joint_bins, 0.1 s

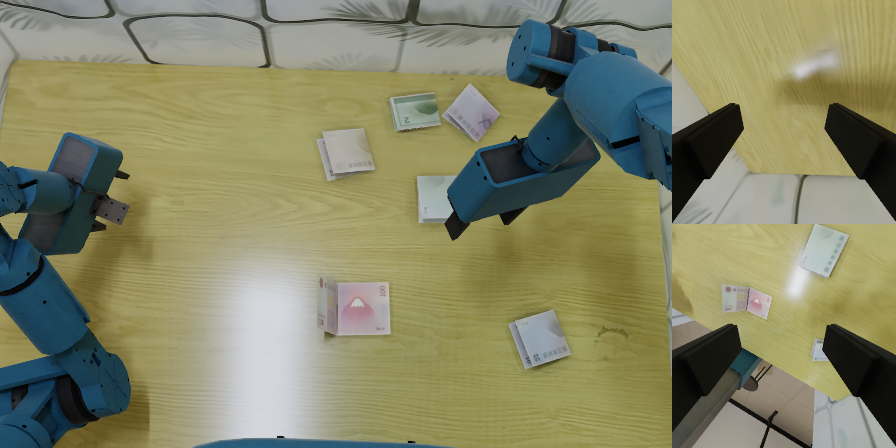R joints -125 -107 -80 102 -147 -51 151, 379 -156 216, -18 25 -95, 37 -88 -30, 68. L joints 55 97 70 112 9 -129 -44, 423 324 105, 28 -10 -95, -87 39 -30, 67. Camera 66 5 1229, 28 1 -96, 4 -100 0

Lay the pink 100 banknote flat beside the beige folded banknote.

129 129 127 128 125 126 126 245 129 129 130 128 127 128 129 218
